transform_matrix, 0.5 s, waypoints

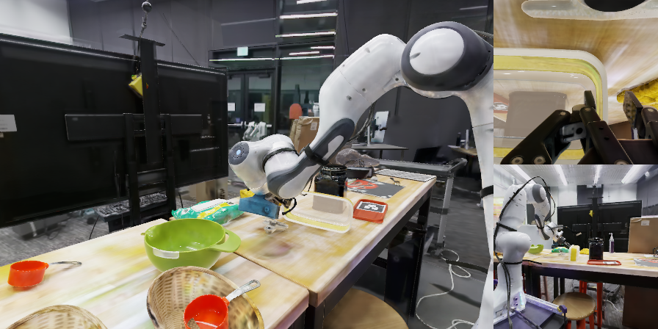R 616 -40 49, 24 -74 -63, 95 32 -1, 35. Camera -24 605 361, 78 -59 -18, -60 -80 1
matrix: -0.214 0.947 0.240 0.616 0.596 0.322 -0.736 -0.040 -0.774 -0.015 -0.633 0.049; gripper: 0.035

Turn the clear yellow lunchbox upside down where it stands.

matrix: -0.258 0.932 0.253 0.602 0.600 0.360 -0.714 -0.009 -0.757 -0.032 -0.652 0.082
